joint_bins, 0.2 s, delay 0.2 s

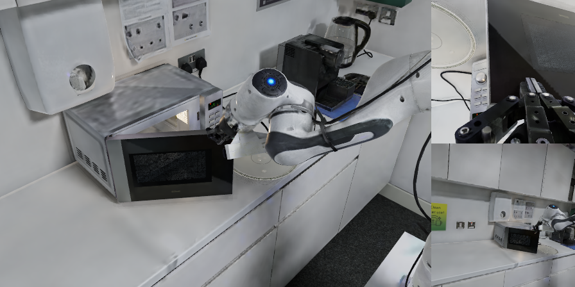R joints 0 -9 17 -127 -31 147 63, 607 138 242, 58 -18 -80, 39 92 8, 0. Camera -11 796 879, 56 -58 -58, -72 -69 0

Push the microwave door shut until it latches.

123 146 122 143 131 145 108 2
